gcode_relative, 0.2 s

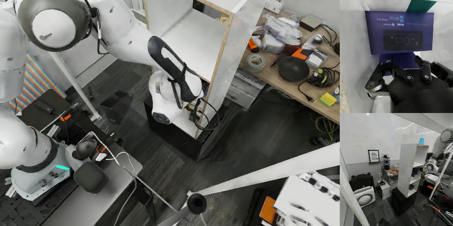R 670 -183 104, 94 18 -30, -17 98 6, 75. Camera 131 -477 877, 34 30 -89, 65 -76 0

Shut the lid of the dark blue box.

G91 G1 X-5.7 Y0.2 Z10.2 A4.0 B-6.6 C-0.3 S43.0
